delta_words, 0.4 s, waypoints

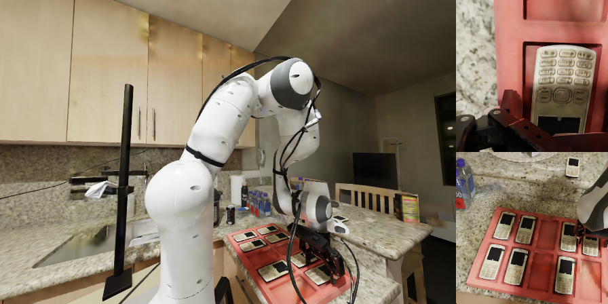R 343 438 508, -1 100 -1, -40 1 92, 86. Camera 467, 0 -5 100, 100 1 0

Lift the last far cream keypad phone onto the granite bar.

R left 5 down 2 away 1 tipaway 1 cw 2 tipright 1 close 1
